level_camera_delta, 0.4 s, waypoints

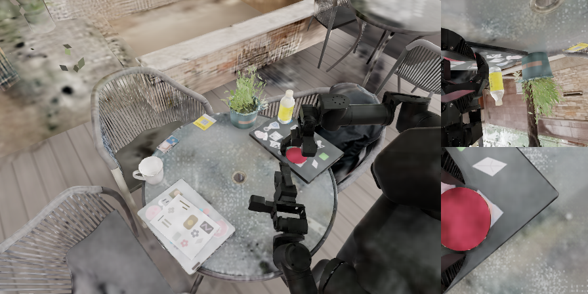R 321 925 707, 2 100 -1, -100 3 5, 94. L 221 822 571, 5 14 99, 16 -98 13, 45. Camera 943, 0 77 64, 100 0 0

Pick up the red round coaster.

R500500500500500499486 L500500500500500500499
